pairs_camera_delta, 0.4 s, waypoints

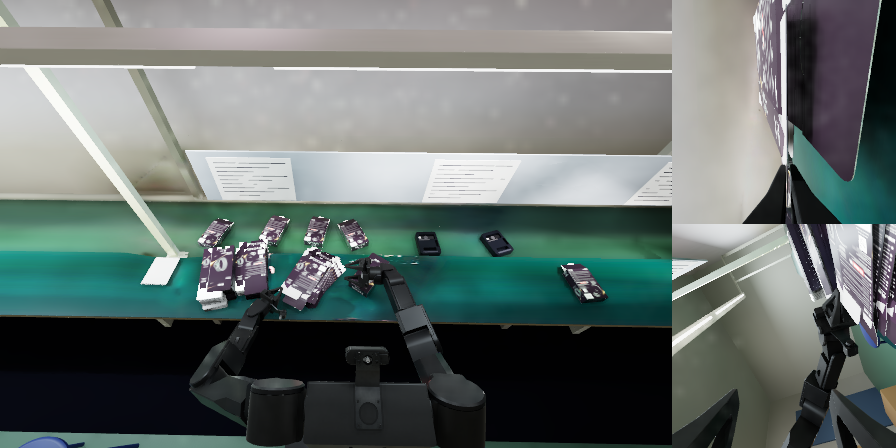R 47 201 1245, -100 -4 3, -2 90 45, 59. L -245 290 1318, 54 -51 67, -11 75 65, 3. Camera 1247, 0 -64 -77

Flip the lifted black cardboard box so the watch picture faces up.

R: position x=+0 y=+0 z=+0 rotation rx=+0.0 ry=+0.0 rz=-0.1 grip=+1 | L: position x=+2 y=+2 z=+1 rotation rx=-0.2 ry=-0.2 rz=+0.8 grip=-2
